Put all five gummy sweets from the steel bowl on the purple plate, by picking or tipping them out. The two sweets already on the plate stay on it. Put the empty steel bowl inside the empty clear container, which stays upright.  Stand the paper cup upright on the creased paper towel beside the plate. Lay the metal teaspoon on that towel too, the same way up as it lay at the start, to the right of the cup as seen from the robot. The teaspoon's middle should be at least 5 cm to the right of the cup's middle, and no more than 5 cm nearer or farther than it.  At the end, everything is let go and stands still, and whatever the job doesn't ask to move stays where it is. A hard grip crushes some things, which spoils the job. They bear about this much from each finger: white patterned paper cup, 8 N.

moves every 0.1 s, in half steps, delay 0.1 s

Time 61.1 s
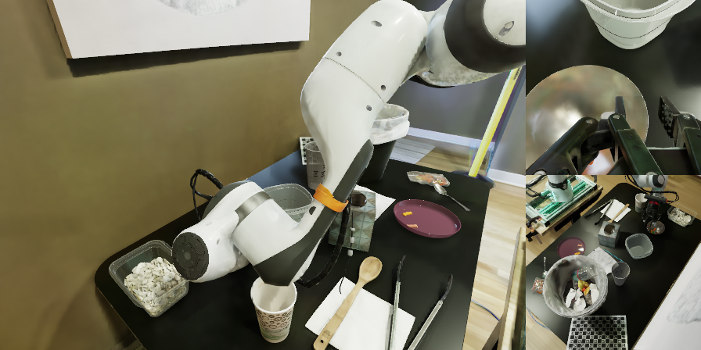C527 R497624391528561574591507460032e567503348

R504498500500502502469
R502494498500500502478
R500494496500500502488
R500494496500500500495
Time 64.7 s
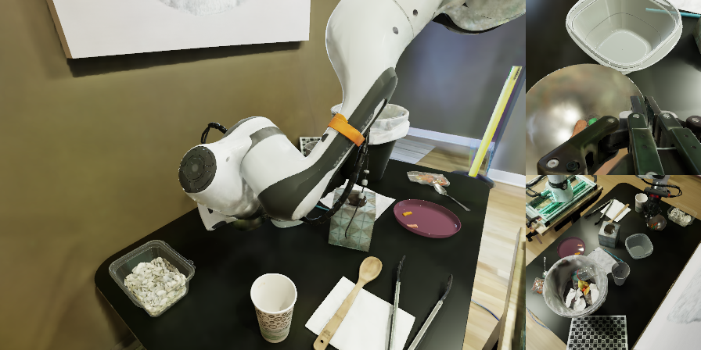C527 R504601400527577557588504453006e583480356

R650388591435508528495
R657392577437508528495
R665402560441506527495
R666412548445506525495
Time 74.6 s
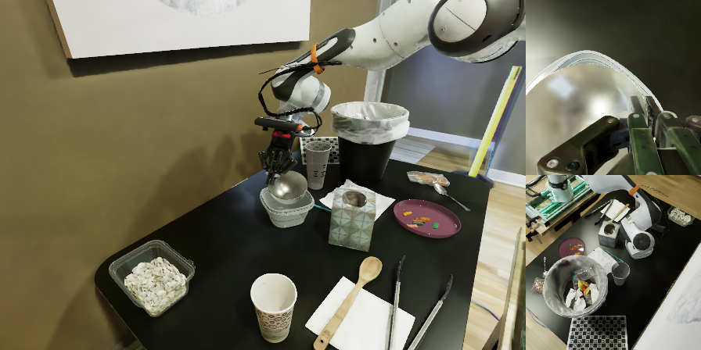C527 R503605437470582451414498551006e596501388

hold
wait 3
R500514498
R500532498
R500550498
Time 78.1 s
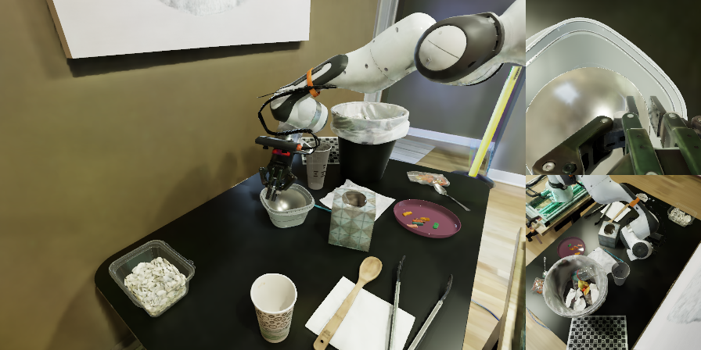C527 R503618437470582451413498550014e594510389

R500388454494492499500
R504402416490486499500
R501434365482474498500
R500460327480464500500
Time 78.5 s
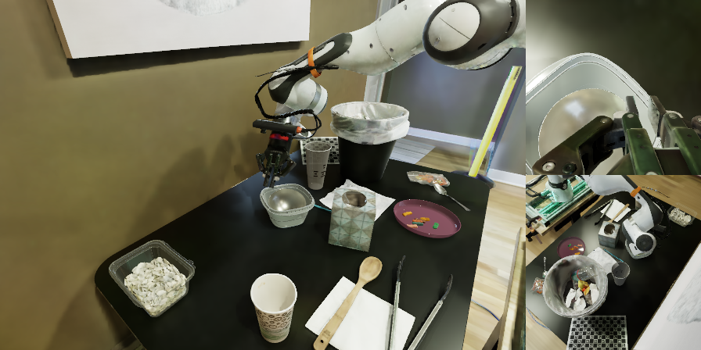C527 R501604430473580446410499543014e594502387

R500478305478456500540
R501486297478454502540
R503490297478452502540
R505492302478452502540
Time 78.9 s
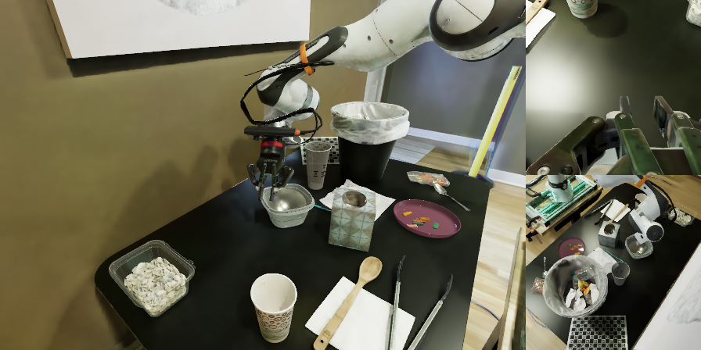C527 R499603402487572432402503521034e591499383

R506506308478450502540
R506522312478450504540
R502544329478452504534
R499560345478454504525
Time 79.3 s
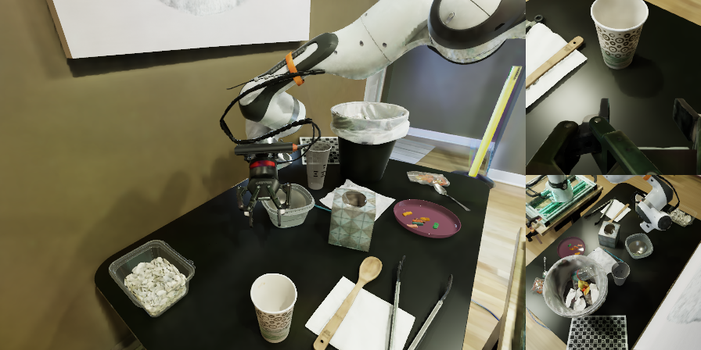C527 R499605373506563423400504495069e585501378

R496566375480462504516
R489562403482470504507
R486546434485478505500
R486530456489484505500
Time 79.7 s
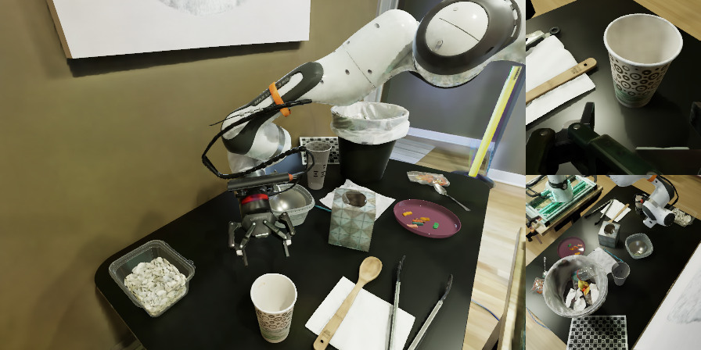C527 R500616355521556420403503476085e579510374

R486512481493492505500
R487498493495496506500
R488490499497498506500
R490488499
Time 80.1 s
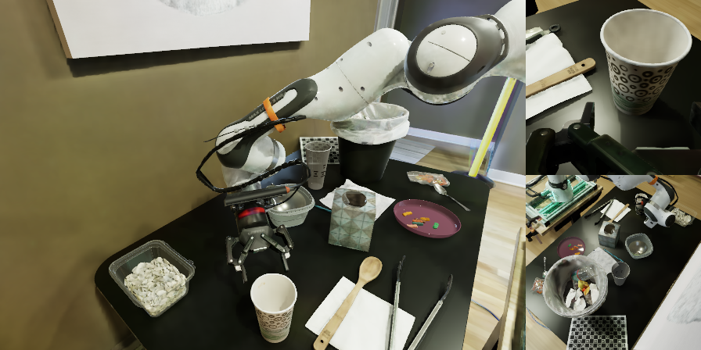C527 R499618353524555420404502473085e577515373

R490488497
R492490495
R494492495
R496494498
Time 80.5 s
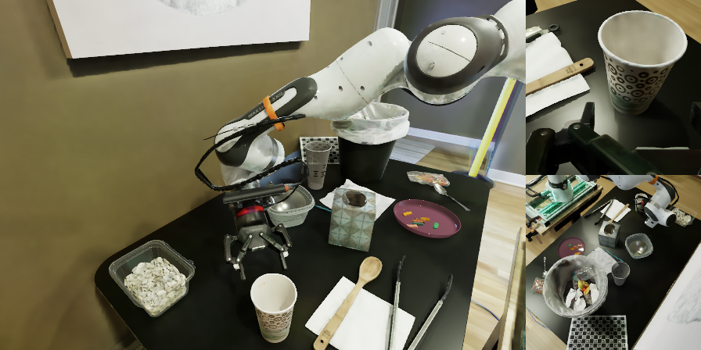C527 R498617352523555420404501472085e577515373

hold
hold
hold
hold
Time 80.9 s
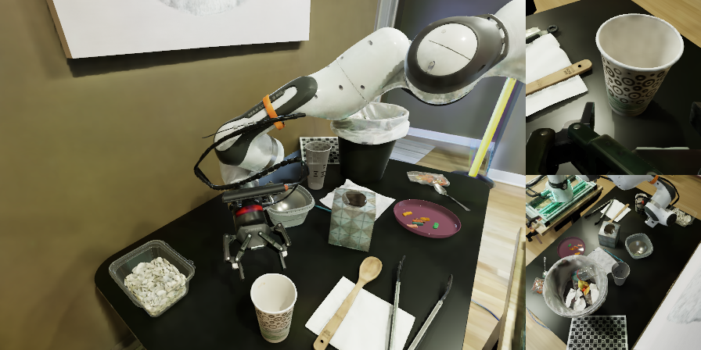C527 R498617352523555419404500473085e577515373

hold
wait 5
R505516486
R509532473
R512552455
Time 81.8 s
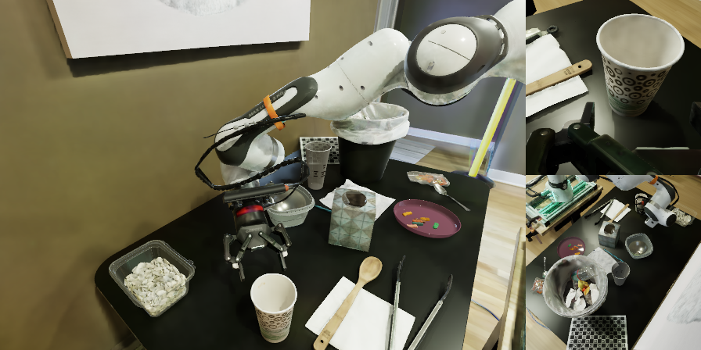C527 R499618351523554419404500472085e577516373

R513566445
R512564441
R511556443
R509538449
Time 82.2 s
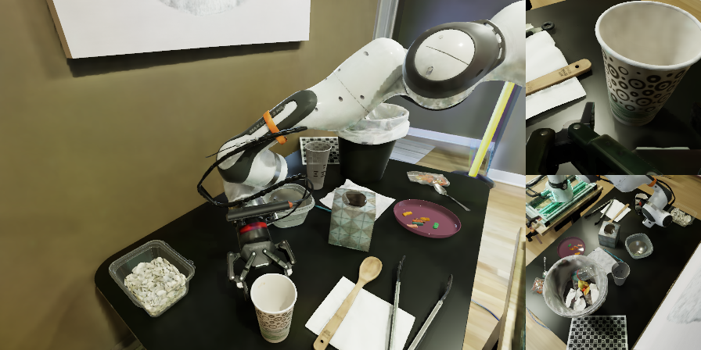C527 R501626344524553419404500472085e576517373

R508526455
R508516463
R507510467
R506504476
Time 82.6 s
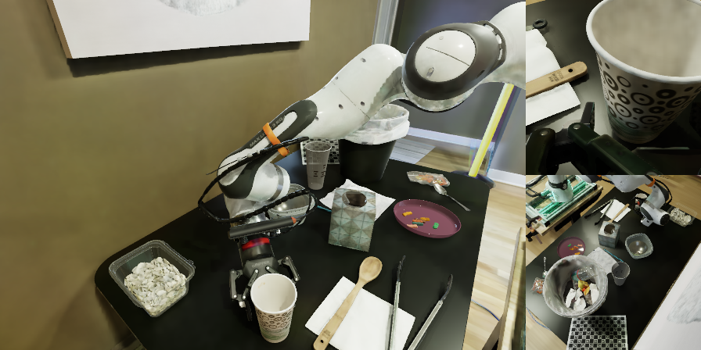C527 R502630338524553419404500471085e575518372

R503500486
R503496494
R500494496
R500492498
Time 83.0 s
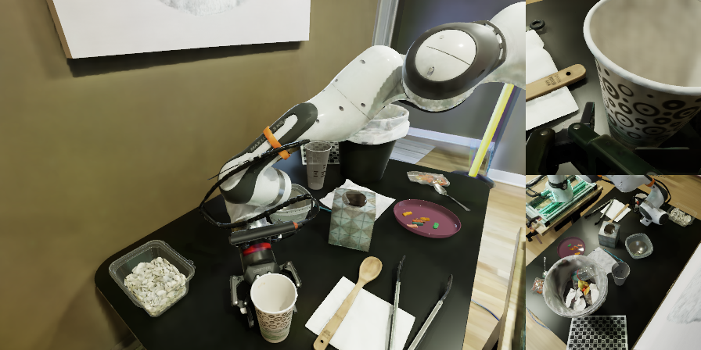C527 R503631336524553419404500471085e575517371

R500492498
R502492496502504500495
R502494498502502500495
R504498500
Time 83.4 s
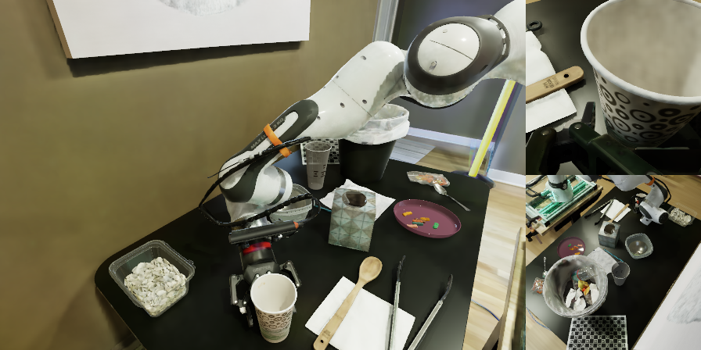C527 R502630336523554419404500473080e575515371

hold
hold
R498504498
R498504498
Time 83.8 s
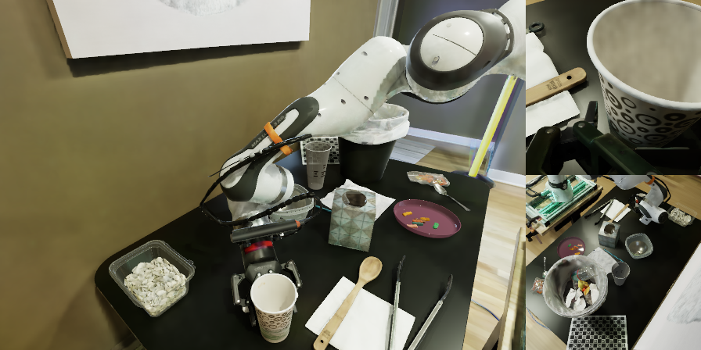C527 R503630336523555419404500473080e575514371

R498502500
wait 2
R498488502
R498474500
R498460500
R500450500
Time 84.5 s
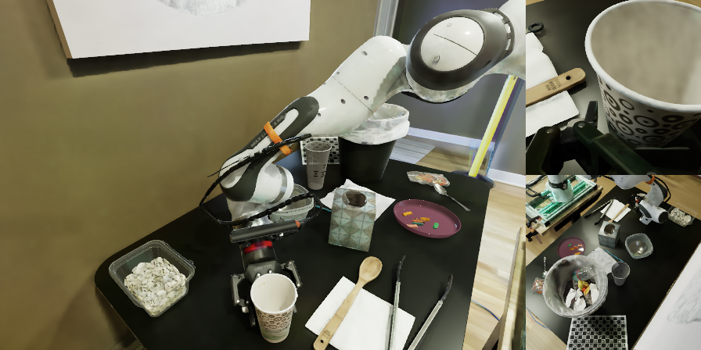C527 R502629336523555420404500473080e575512371

R504442498
R506438497
R508428499
R510420503
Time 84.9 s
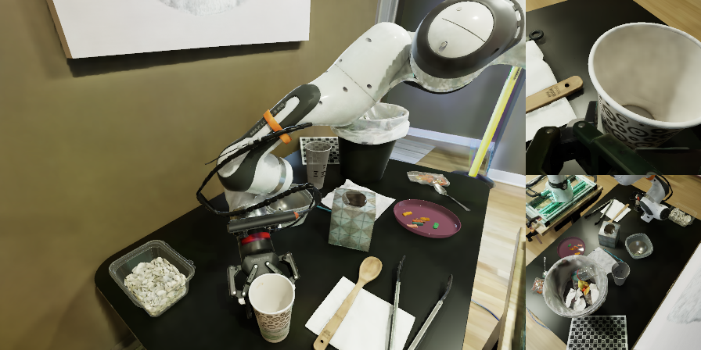C527 R501622336522556420404498472080e576508370

R510424505496502496500
R512430505497502494500
R514450503497502494500
R514466499495502491500
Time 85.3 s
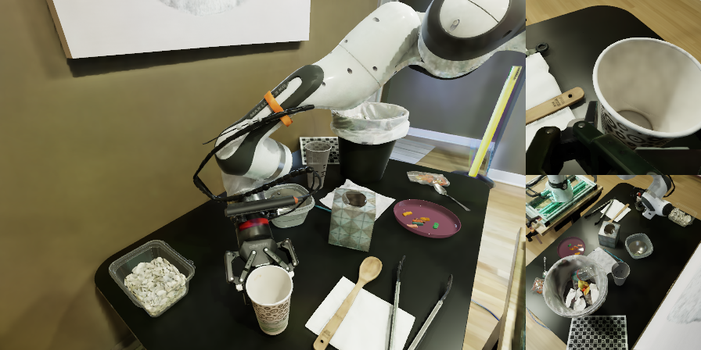C527 R501614338522557421404498472080e577503370

R513478495495502491500
R511484493495502493500
R509486495497504494500
R509486495497504494500
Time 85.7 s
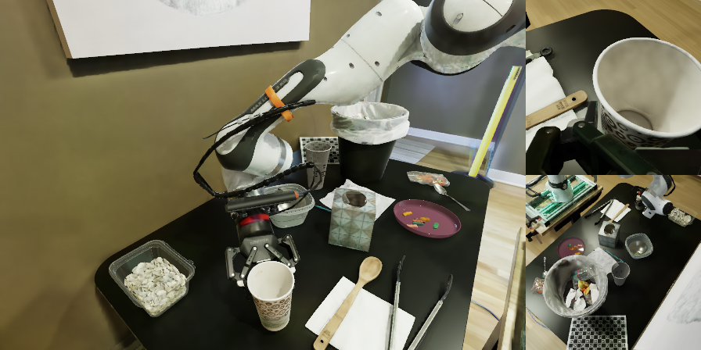C527 R501613338523556420404498472080e578501370

R506486499497502494500
R506490501
R504494502
hold
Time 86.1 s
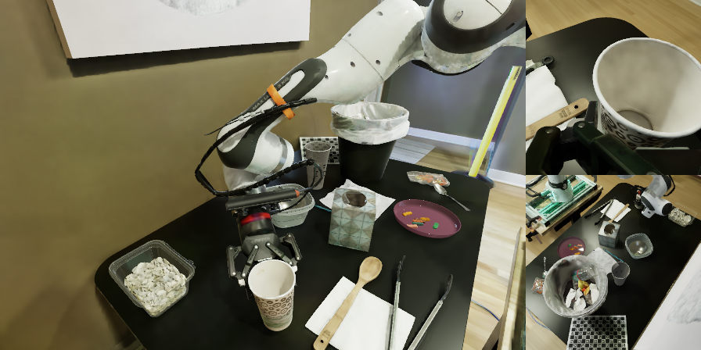C527 R502611337523554419404500473080e579501371

hold
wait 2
R502504502
R502504502
hold
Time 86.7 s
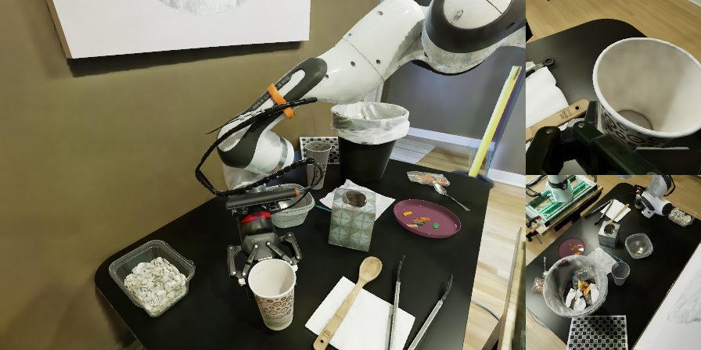C527 R502611337523554419404500473080e579501371

hold
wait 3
R505484511500508500500
R512466523500516500500
R524432544500532502500
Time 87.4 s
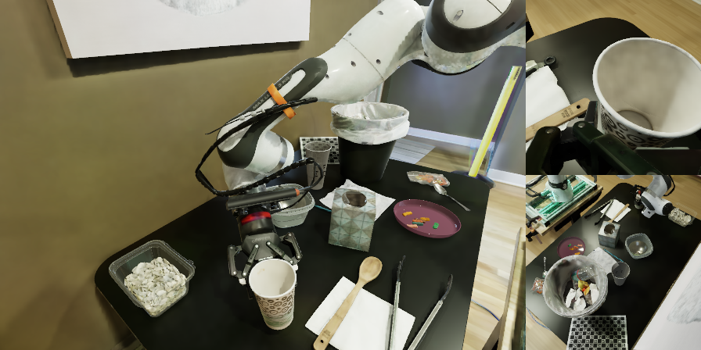C527 R503610338523554419404501473080e581498372

R536402562500546502500
R553374581500560502500
R568360593500568502500
R579358600502574502500
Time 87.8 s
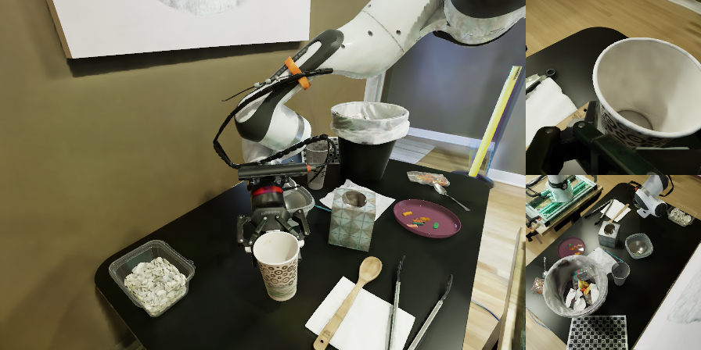C527 R506595350504553415400500496080e592485373

R587366603502576500500
R592380607504578498500
R594394609504578498500
R597414620504580498500
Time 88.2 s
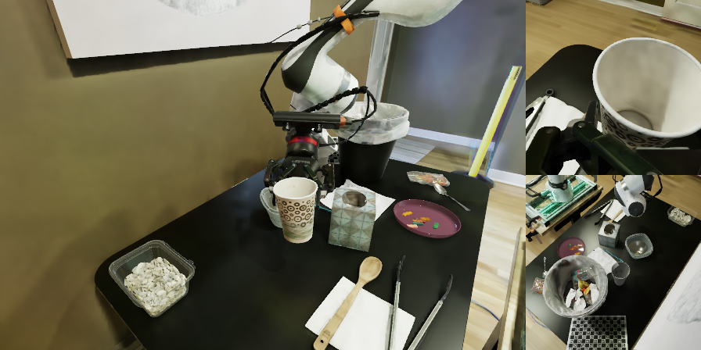C527 R517575368474553419405500531080e610465369

R598428628504580498500
R599452638504578498500
R601470644504578498500
R598496648502576498500
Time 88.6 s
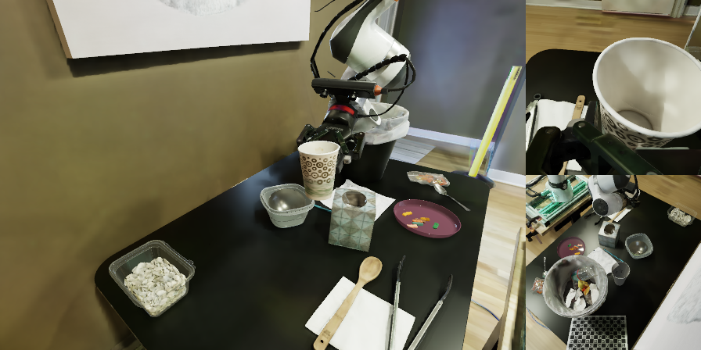C527 R532565389447554435423500563080e624454361

R596512650502576500500
R592534649500578500500
R590550649500578500500
R589574645502576500500
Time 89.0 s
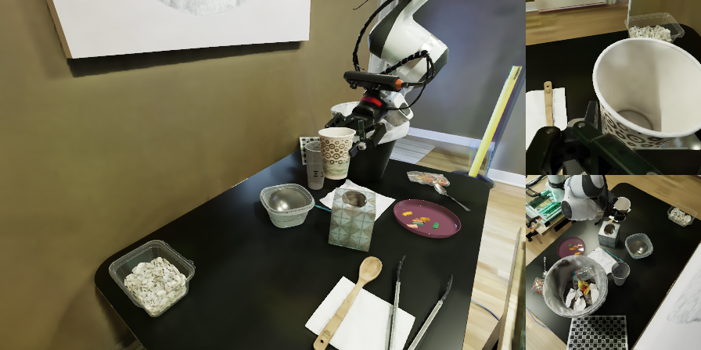C527 R546568412427555458451501587080e630452359

R585590641502576500500
R580616632504572502500
R575636624502570502500
R570646613502566500500e495560596
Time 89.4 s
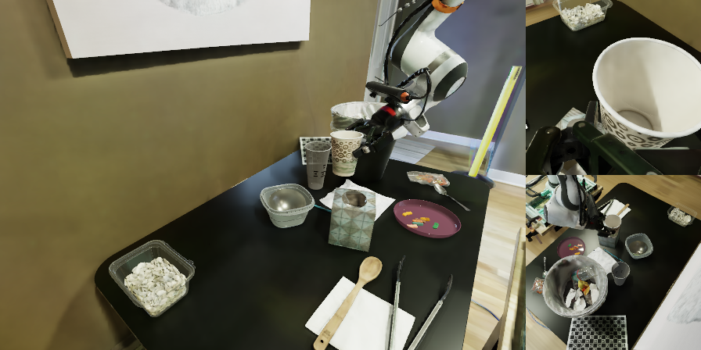C527 R558579431417554488486501599080e633455364

R566648607502562500500e491568600
R557636594502552498500
R546624585502544496500
R534610567503532494500
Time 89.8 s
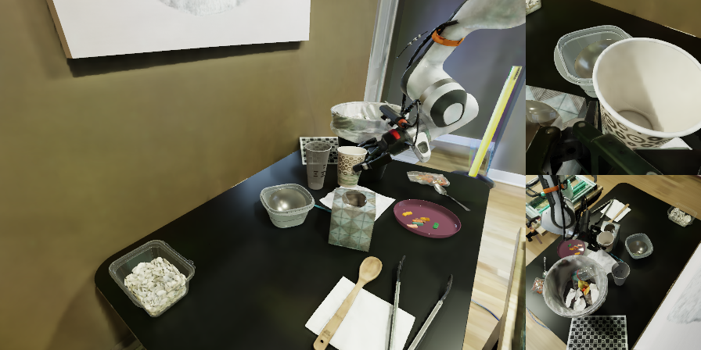C527 R566597444416553511514502599080e633462375

R525602553503524494500
R517598536503516494500
R514598525503510494500
R512590519505508492500
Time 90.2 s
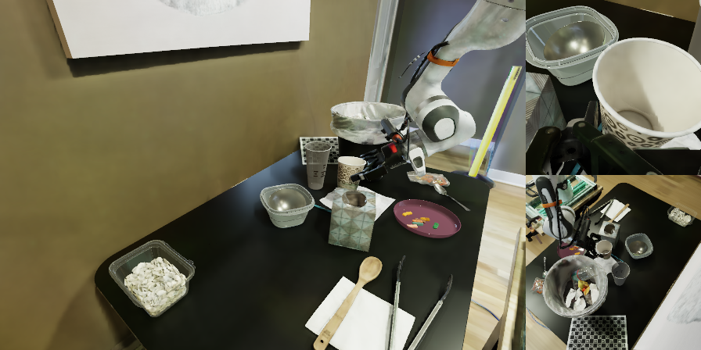C527 R568607448417552517522502598080e632469383

R512584517505506492500
R513576515503506492500
R513572513503506492500
R511568509503506492500
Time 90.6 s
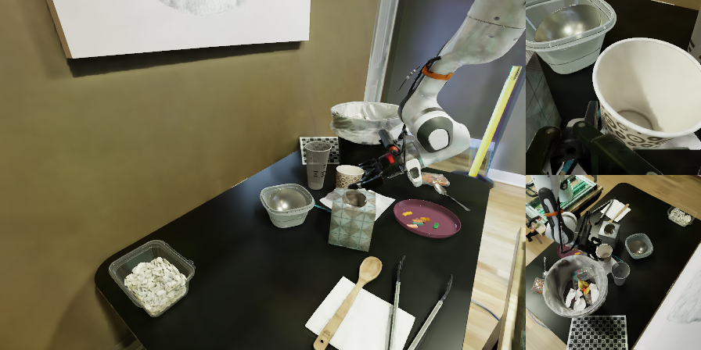C527 R568615449417552518522502597080e632474388

R508566505503504492500
R504562500503504492500
R502560498503504492500
R504550500503506494500
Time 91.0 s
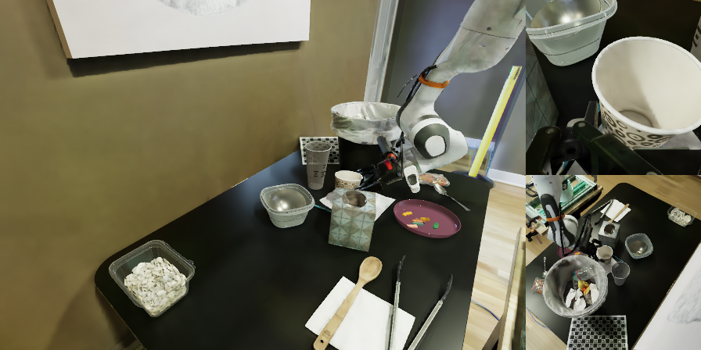C527 R567620448417553518522502597080e631478390

R508540503503506494500
R510534505505504494505
R511528507505504492505
R511526507503504494500
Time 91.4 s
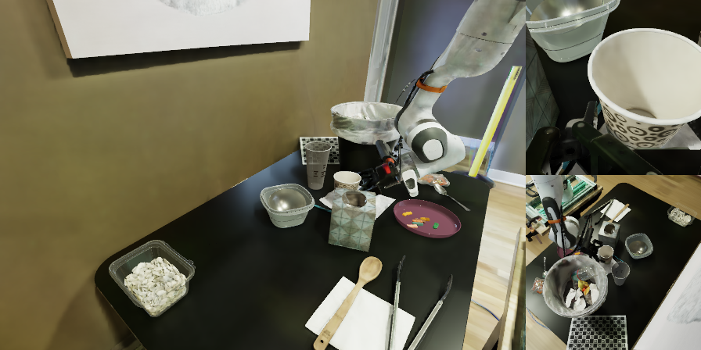C527 R566622448417553518522502597085e631480391

R512526505503506494500
R512526503503504494500
R508520501501502494500
R506512503
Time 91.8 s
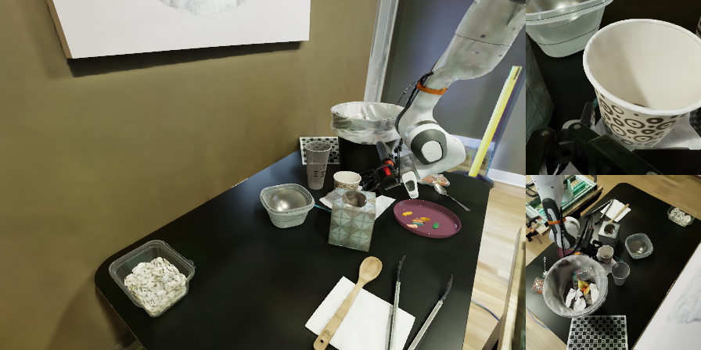C527 R567625448418554520524500597085e631480392

R502504502
hold
R500496500
R500496500
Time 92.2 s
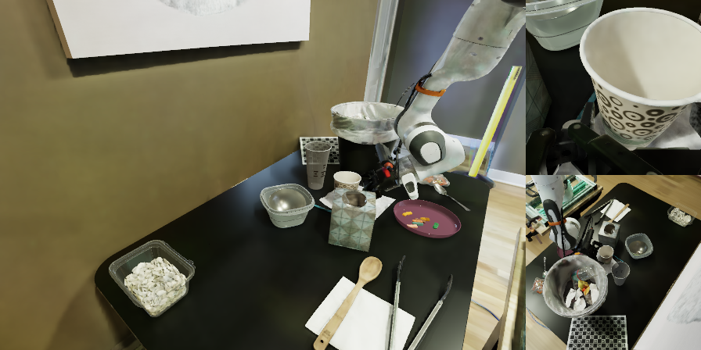C527 R567625448419555520524500597085e630481392

R500496500
R500496498
R500496498
R500496498
R500496498
R500496498
R500496498
R500496498
R500496498
R500496498
R500496498
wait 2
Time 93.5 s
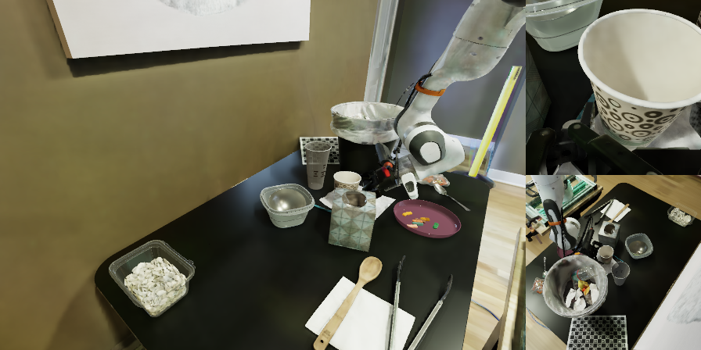C527 R567625449419555520525500597085e630481392

hold
hold
hold
hold
hold
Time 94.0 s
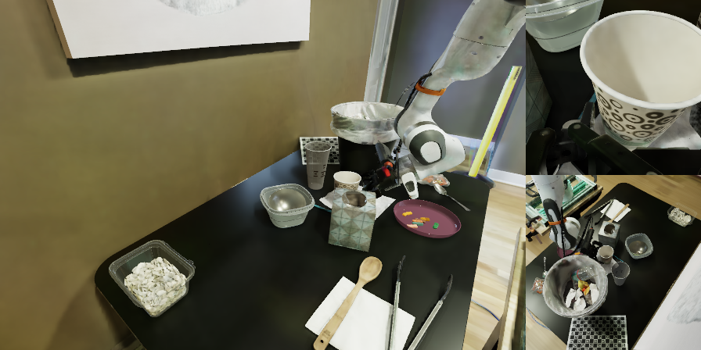C527 R568625448419555520525500597085e630480392

hold
R516496496
R535492491
R551488489
R560482486
R568466480
R573454475503496506500
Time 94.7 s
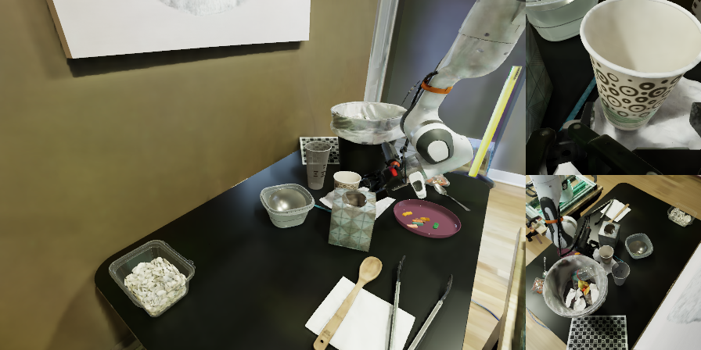C527 R575624447421557521526500597085e632478390

R570452458508490499500
R566456444515482493500
R554468417526468480500
R544478396535456471500
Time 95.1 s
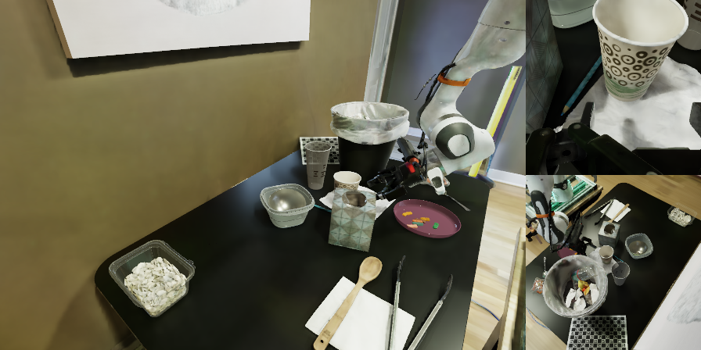C527 R586620441422560520521495598085e635471386

R544490378542448462460
R543494367546442456460
R545494370549440452460
R546492378551440451460
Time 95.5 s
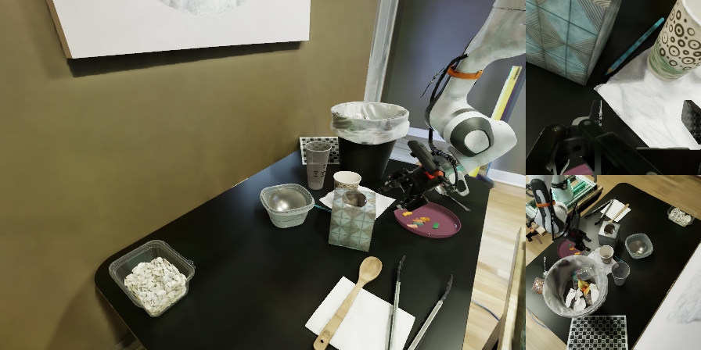C527 R593620424432572514492474596064e634464378

R547490406551442451462
R549490428551440453471
R549490469551440453481
R550490499553440453490
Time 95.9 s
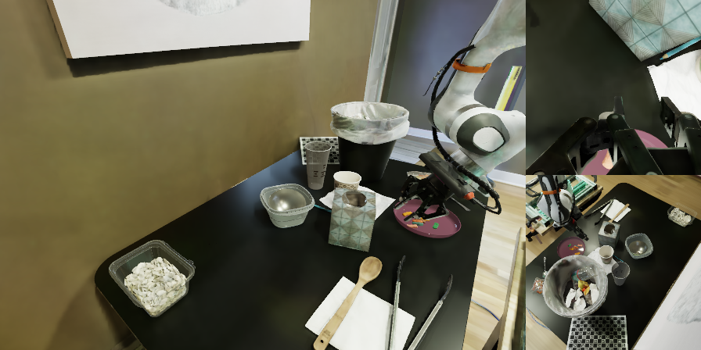C527 R600620411448584515458459581027e630458369

R552492545553440453500
R553492577551440451500
R553494624549442452500
R553496660547444452500
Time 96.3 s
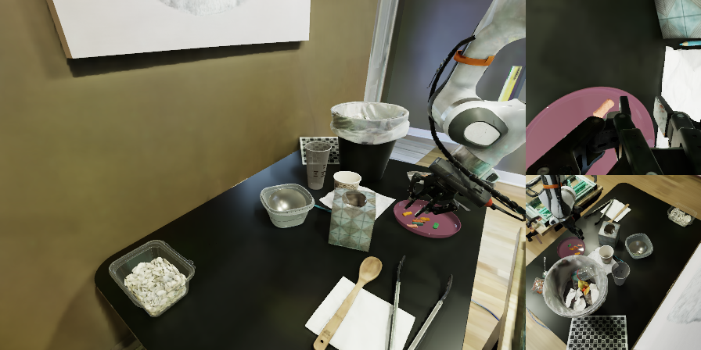C527 R608618417464590525428456554026e628456366

R564504677547444452500
R579514682545444450500
R609526661543444448500
R635532641541446446500
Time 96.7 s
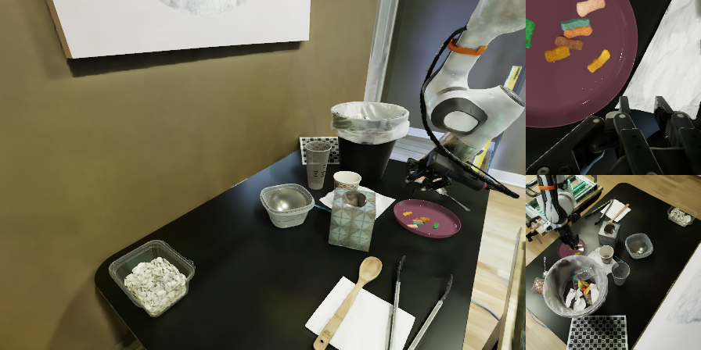C527 R618613442475588539410464523026e625459369

R661536604539448447500e462558561
R674534575539450451500e473552554
R673532541532456457500
R665528518528462462500
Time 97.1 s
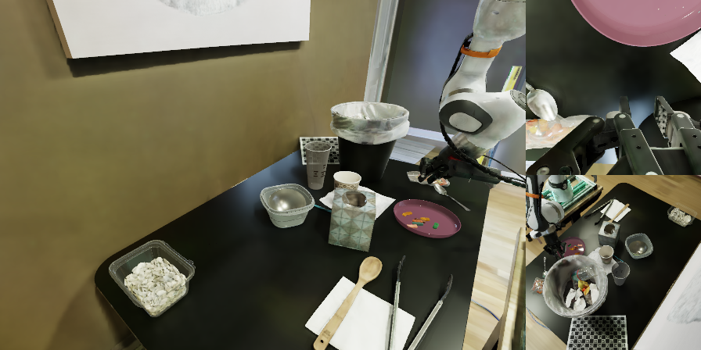C527 R642616453485584551401483498026e623464375

R637524499521468470500
R613522491518472476500
R583518492514478481500
R563516496511482485500
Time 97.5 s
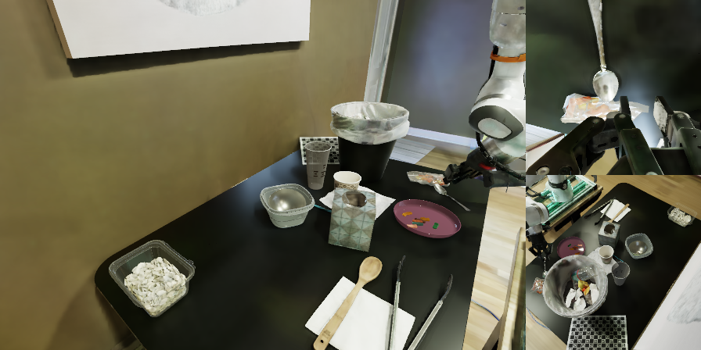C527 R660617452488581557401495486026e624466378

R540514502507486489500
R524514506505490492500
R515514507505490492500
R513514509505492494500
